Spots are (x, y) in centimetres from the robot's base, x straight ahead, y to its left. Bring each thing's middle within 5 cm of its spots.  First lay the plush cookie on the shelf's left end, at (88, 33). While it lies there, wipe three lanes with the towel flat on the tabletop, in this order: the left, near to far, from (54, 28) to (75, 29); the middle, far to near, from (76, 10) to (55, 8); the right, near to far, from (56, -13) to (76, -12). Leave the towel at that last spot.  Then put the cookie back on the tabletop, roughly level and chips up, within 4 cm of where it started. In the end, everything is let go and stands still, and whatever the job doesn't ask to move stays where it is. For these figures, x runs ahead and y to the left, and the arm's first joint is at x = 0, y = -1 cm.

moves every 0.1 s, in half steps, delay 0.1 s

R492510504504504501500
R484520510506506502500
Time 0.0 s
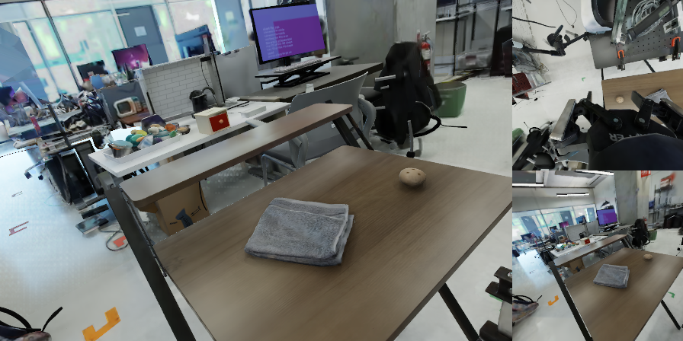C523 R616497363510599500411509455089e637389254

R467540519513514504500
R452558524518520504500
R435578531525528506500
R425590537527532507500
R422598540532536506500
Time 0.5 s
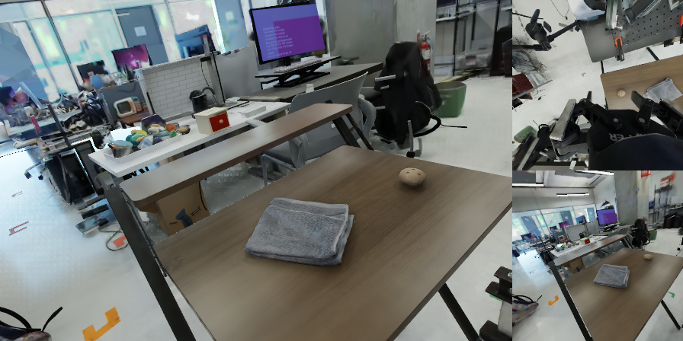C523 R608505367507599510407510465089e634389258

R423602542532536506500
R423602544531538508500
R424604545531538508500
R433596545529536507500
R448576538523528507500
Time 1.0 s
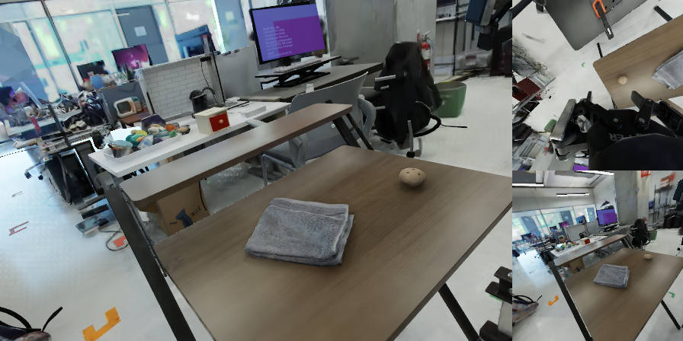C523 R594522374508596528401511489089e626390271

R448570542520526509500
R459552541516520507500
R453558548519522506500
R457554543517518506500
R445568545521522507500
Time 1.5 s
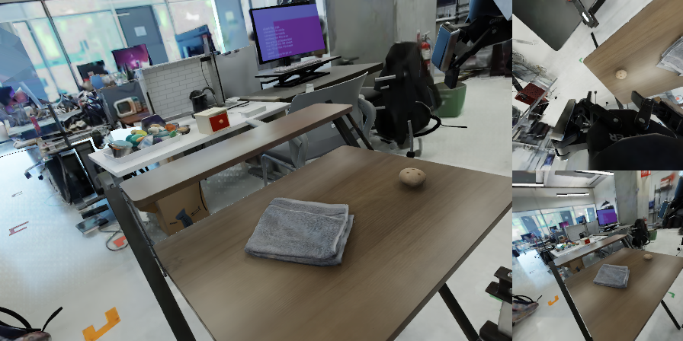C523 R585535378509592538400508504089e620395285

R453562541517518506500
R442582548519520506500
R432602554522522505500
R431614556522520505500
R433622556520518502500
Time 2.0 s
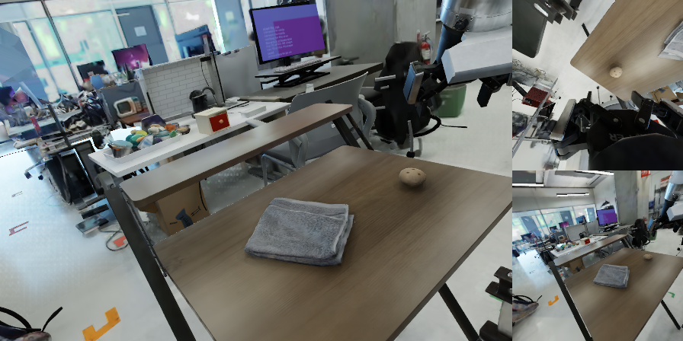C523 R576547382511588547402503518089e609403297

R445608552514512502500
R457592547510508501500
R471564539508504501500
R481542532506502500500
R488520525
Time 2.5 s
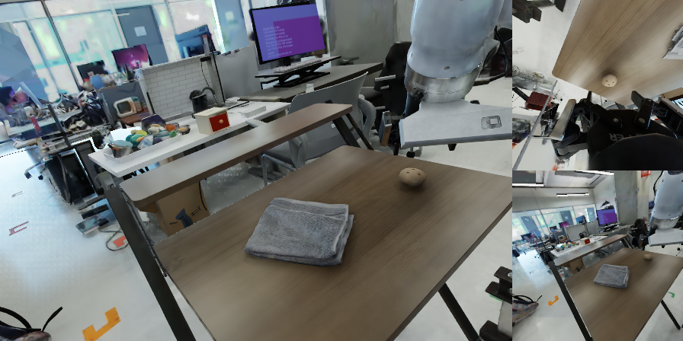C523 R568565387513585551403500525089e597416307

R490506518
R493500515
R494498511
R495498509
R495500509
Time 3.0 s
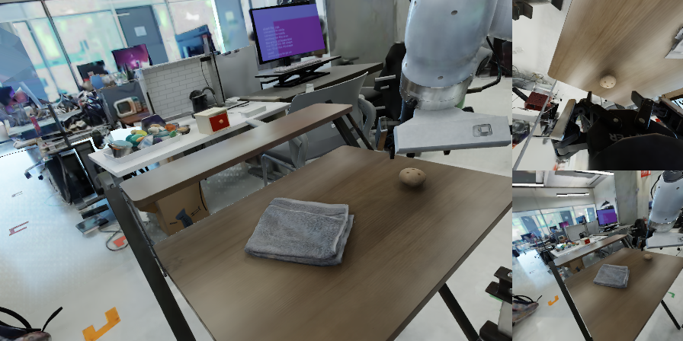C523 R567567389513585551403500525089e596419309

R496500507
R496502505
hold
hold
hold
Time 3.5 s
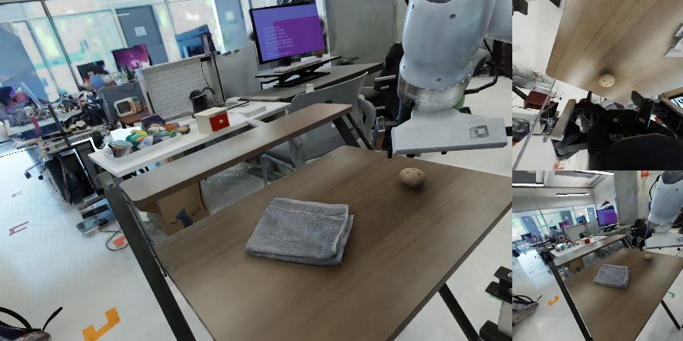C523 R567567390513584553403500525089e596419309

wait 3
R503508505
R505518510
R508538520
R513554530
R516564535
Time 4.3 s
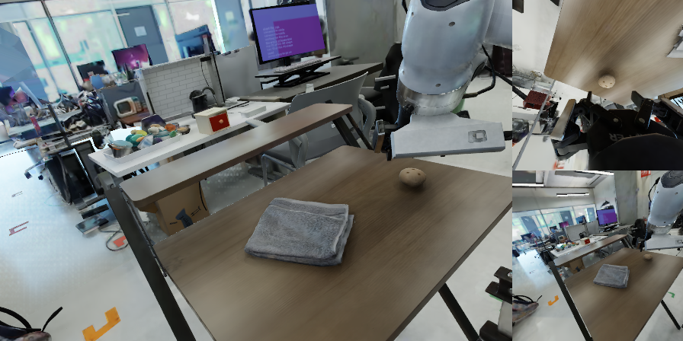C523 R567569391514584553403500524089e595421310

R515568538
R510562535
R505554531
R501544528
R500540525
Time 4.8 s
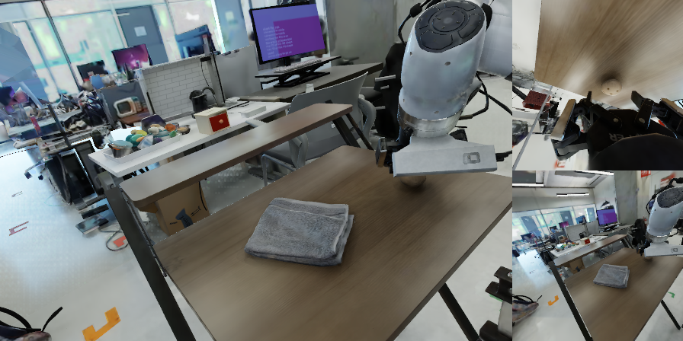C523 R570579396515583554403501525089e593430316

R498530518496498505500
R498522512496498505500
R498514506496498505500
R497508501496498505500
R496504499496498505500
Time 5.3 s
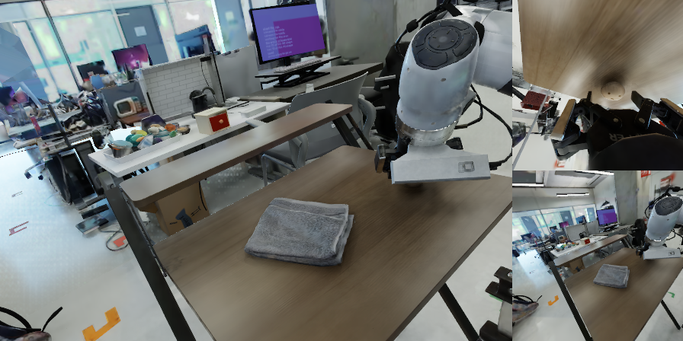C523 R570583400515583554403501525089e593435319

R496504499496498505500
R499504497494498504460
R501504498495500503460
R503504499497500501460
R500502500498500499460
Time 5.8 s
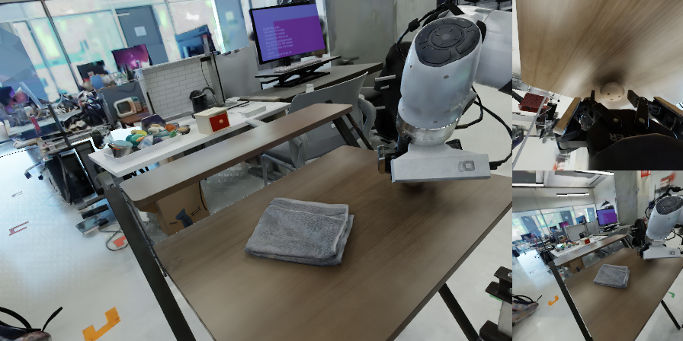C523 R570584400513584553403500525071e593435319

R498500499498498499460
R496500499498498499460
R498500499501500498460
R501500498501500498460
R503500499501500498460
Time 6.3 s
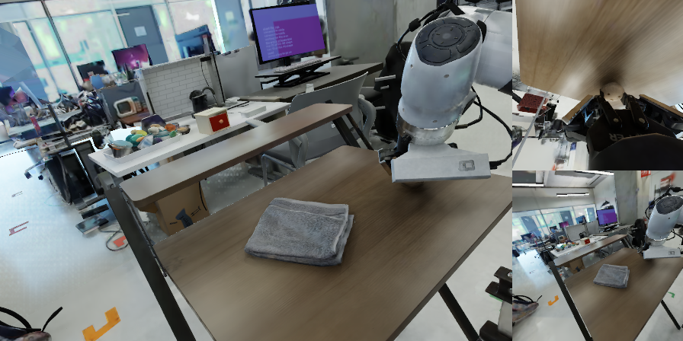C523 R569584399513584553403499524040e594435319

R502500501501500498460
hold
hold
hold
hold
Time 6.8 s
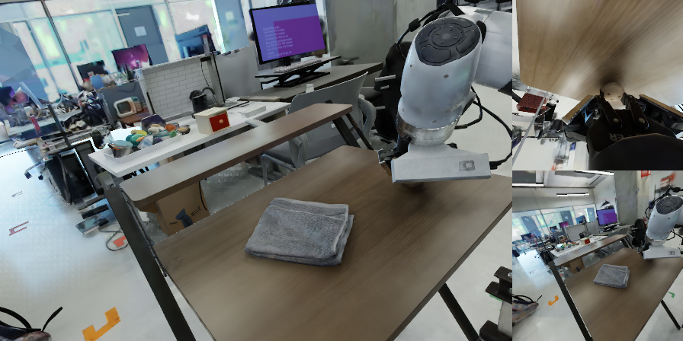C523 R569584399513584553403500524040e594435319

hold
R496486499
R489474496
R471448493
R457422490
R432396482502494501490
R417378471503488499490
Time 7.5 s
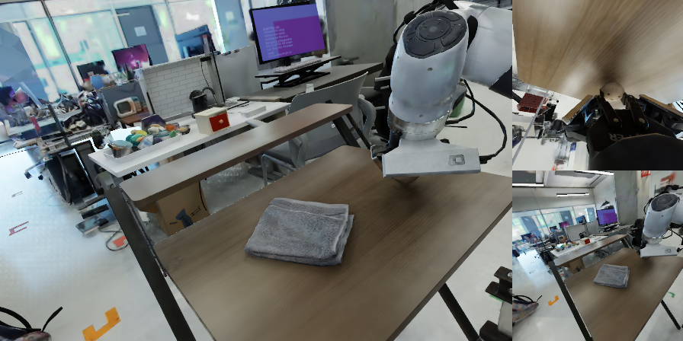C523 R565580400512584552403499524040e593433318

R402380460503478499490
R392390452503470497490
R382412449503462497490
R378430450503456497490
R373444452503454499490
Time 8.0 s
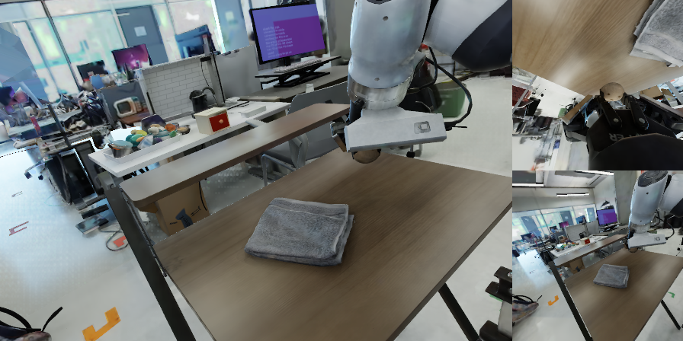C523 R543563396502584555400499507040e592424311

R367450455503452499490
R361452461502448501490
R357452466502448501490
R355454468503448503490
R352458469503448503490
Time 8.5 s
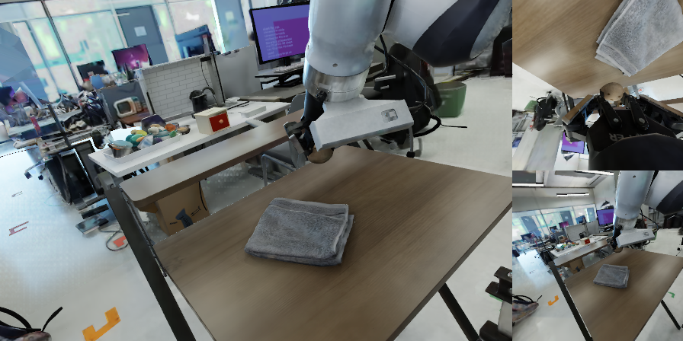C523 R517555388487583554403500476040e589423308

R349464468501446503490
R346470469501446503490
R344474468501446503490
R344474470501446503490
R342476474501446504490
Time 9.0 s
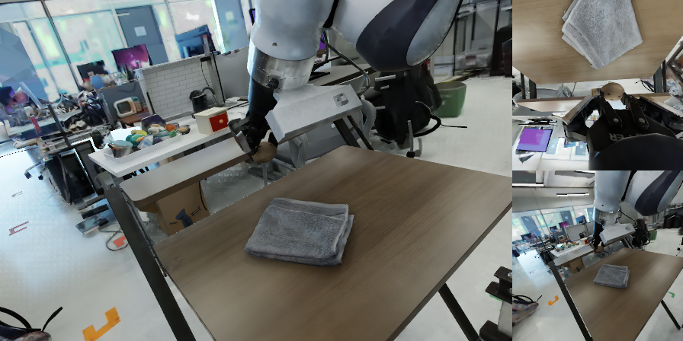C523 R491547381470582548416501446040e586426308

R342474476503446505490
R346480488503450505490
R349486497503456505490
R358498515501466503490
R365506528501474503490
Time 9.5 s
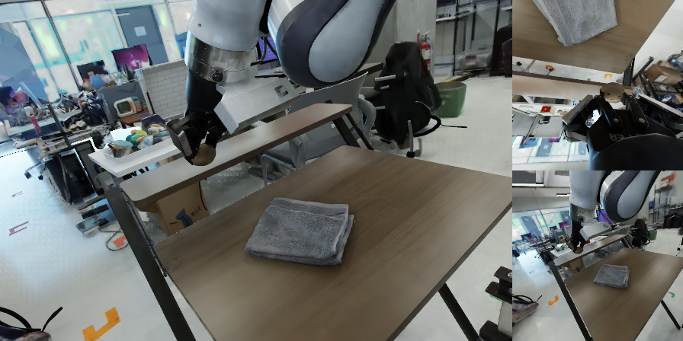C523 R464541376456582536437500423040e583437313

R374520543501484503490
R381530556501490504490
R400540556503496503490
R414546550
R432550535
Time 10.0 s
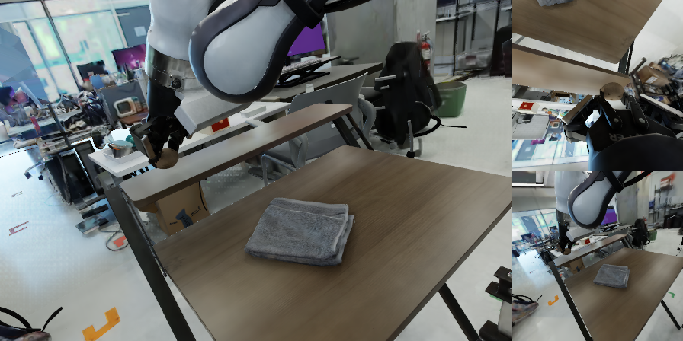C523 R446543383452582531445499417040e577457316

R444550524
R460540514
R470532509
R478518503
R481506500
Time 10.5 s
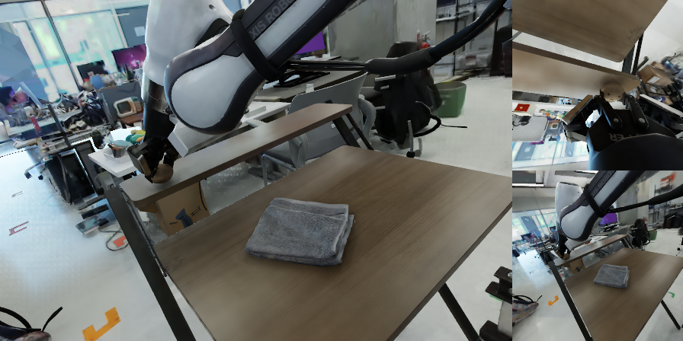C523 R440551388452582531445499417040e570475311

R483498494
R482496492
R483496488
R483496486
R485498487
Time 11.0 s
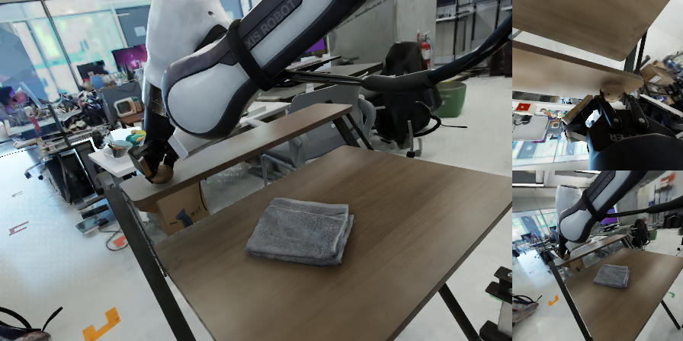C523 R439552388451581532444500417040e569479309

R492500493
hold
R503500503
R504500506
R503500503
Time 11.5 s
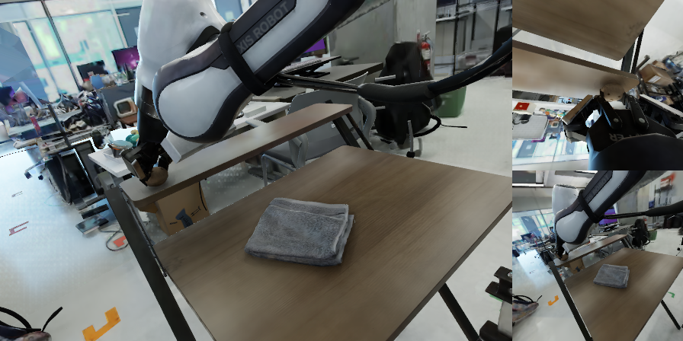C523 R437552387451581533444500417040e568480307

hold
hold
hold
R501500498499500502540
R499500497499500502540
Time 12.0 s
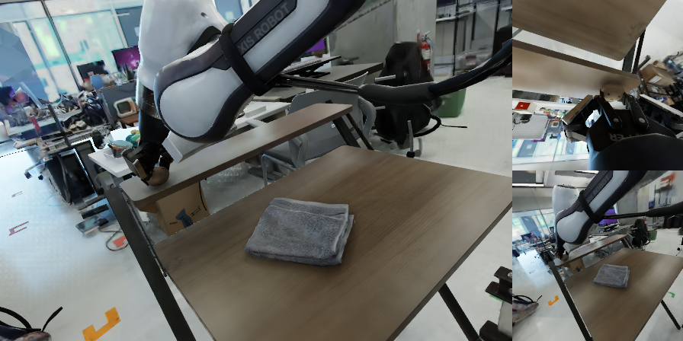C523 R438552387452581533444501417040e568480307

R499498497499500502540
R499498497497500501540
R506486494499500502531
R512474489500500500522
R530452480498500499513
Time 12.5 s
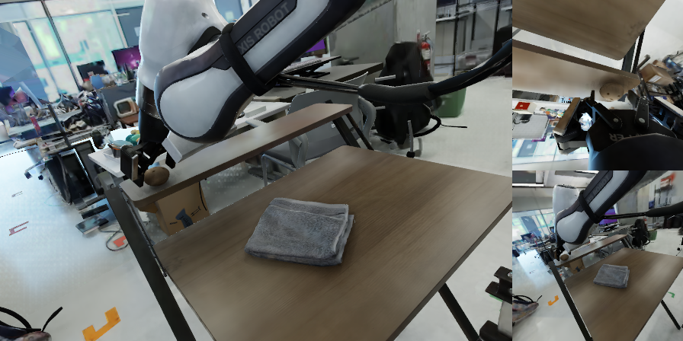C523 R437551387451580533444500417081e569479308

R548430476
R588430463495496488500
R625440452492494480500
R657480444488490471500
R678522430486486466500
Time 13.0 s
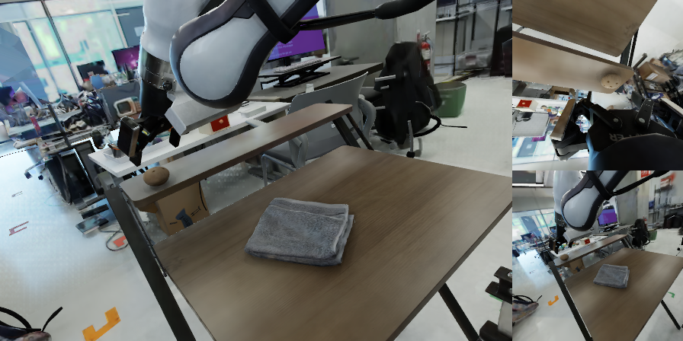C523 R444540387450581532445499417089e576461315

R683562415483484463500
R676570417482482465500
R663566425485482470500
R653560432486482472500
R644560438488482473500
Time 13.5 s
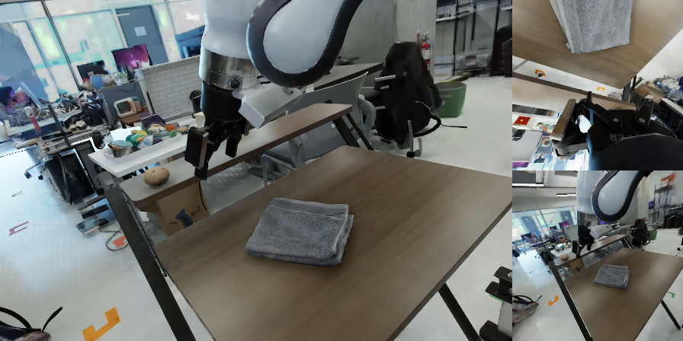C523 R473553379465591520450500413089e590445322

R635562441487484475500
R625562446488486477500
R615562451492486480500
R595552461493488483500
R578542468495488488500
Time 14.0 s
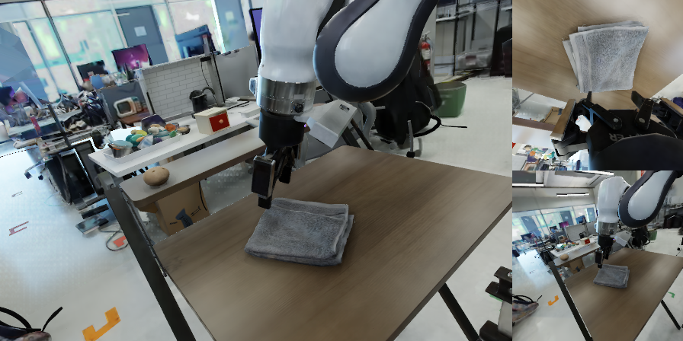C523 R498569372477597510456499410089e599442325

R550520476499490491500
R530506480499492496500e504482495
R509492486503492499500
R498484487502494501500
R493480489504494501500
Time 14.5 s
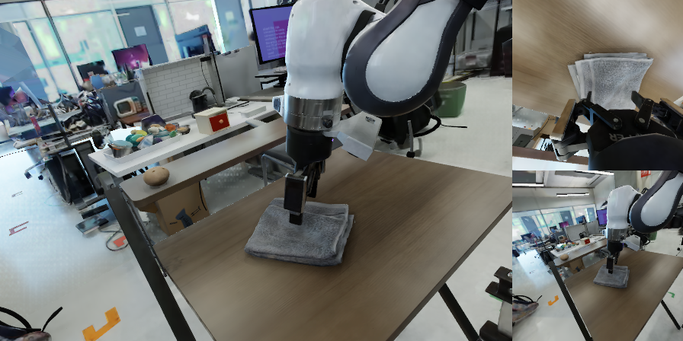C523 R508577370481598507458498409089e602442326

R490478491504494501500
R490478491504494501500
R490480491504494499500
R492482491
R496486494
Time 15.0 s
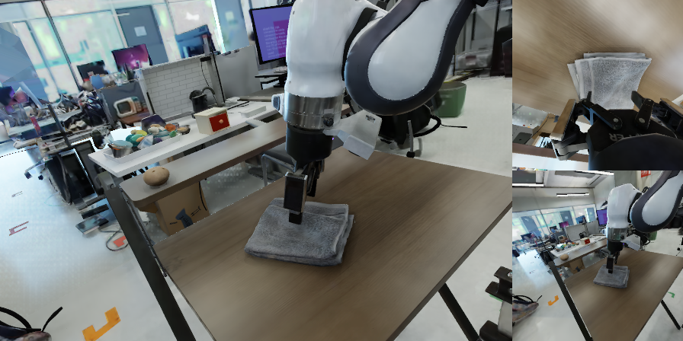C523 R507575369481598508460499408089e601441326

R499494497
hold
R504504501
R502504501
hold
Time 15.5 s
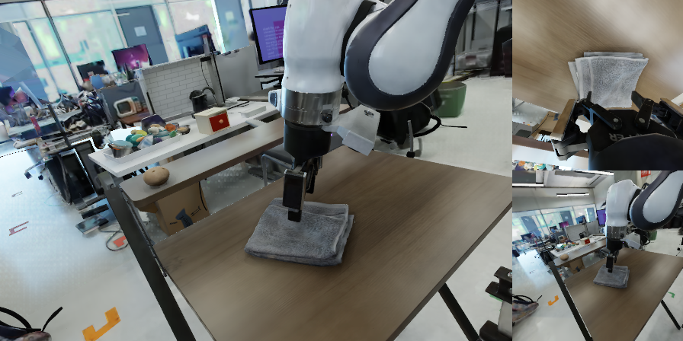C523 R507574369481598509461501408089e601439325

R496502499
R496502499
R496502499
R496502499
R496502499
R496502499
R496502499
R496502499
R496502499
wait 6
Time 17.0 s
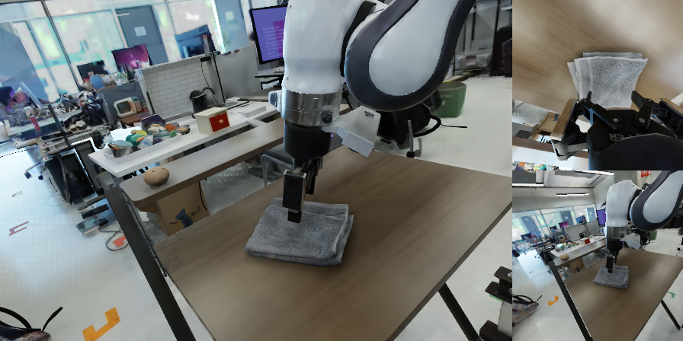C523 R507574368481598508461500408089e601439325

hold
R499500504
R499500504
R489506513501500504500
R480512523502500507500
R464526539504498514500
R452540552507496517500
R452554552507494517500
R459564550508492513500
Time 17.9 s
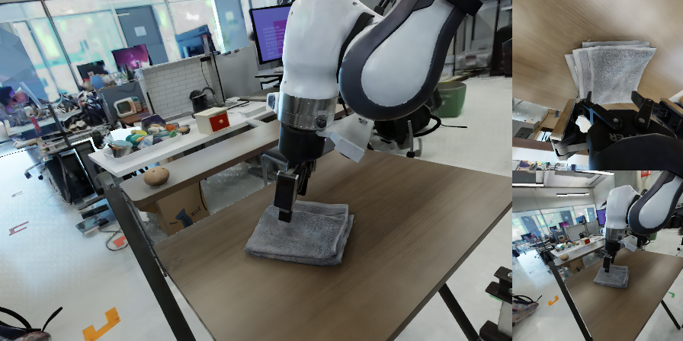C523 R502576372475596509460498409089e600444326

R469570538510492509500
R476572528509492505500
R485568520508492501500
R489562515509494499500
R496548513507494498500
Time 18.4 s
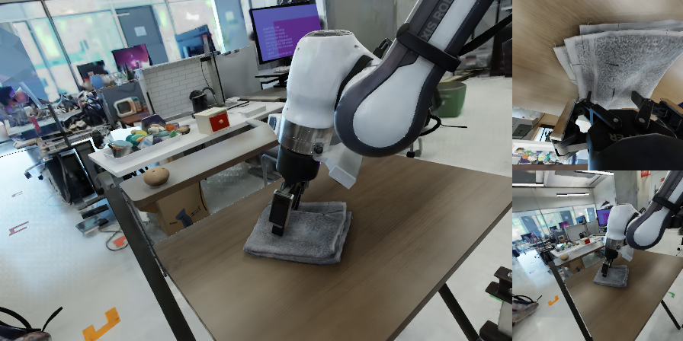C523 R497586377468594510460497408089e598456329

R500544506505494497500
R506542489504500495493
R507542473502506494493
R508542444501518492494
R511546413497528489500
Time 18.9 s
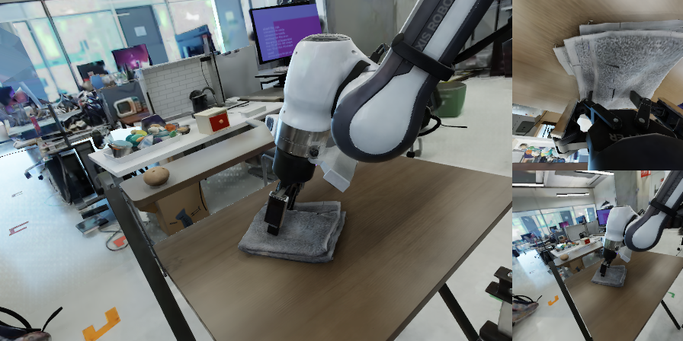C523 R495586378467593513458498409084e595457327

R513546382495538488500
R521546358492542485500
R531546348490546484500
R539544347488548484500
R547544349488550484500
